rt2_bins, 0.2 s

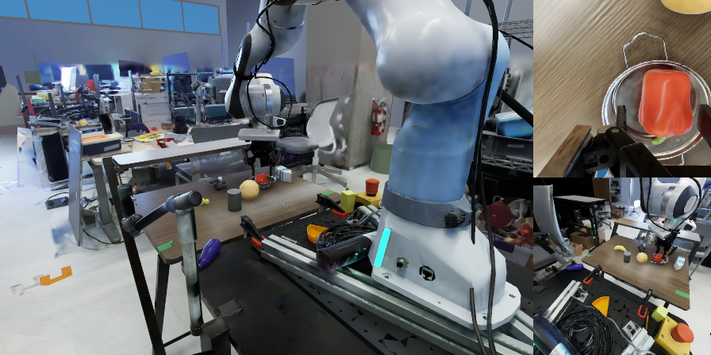R 644 -87 54, -1 -2 -100, 66 75 -2, 61. Camera -251 462 416, 79 -50 -34, -54 -84 0

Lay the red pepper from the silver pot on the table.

0 128 128 120 128 128 127 98
